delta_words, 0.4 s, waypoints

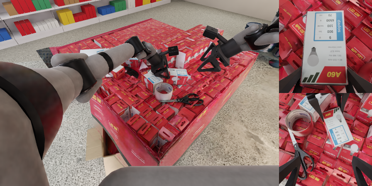R 249 327 469, -58 77 28, 42 -1 91, 77. L 133 431 543, 65 76 0, -6 5 -100, 58. Base. Camera 500, -1 73 69, 100 1 0

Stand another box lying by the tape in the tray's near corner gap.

R open 1 L left 3 up 77 near 3 tipaway 1 close 2 B500500500
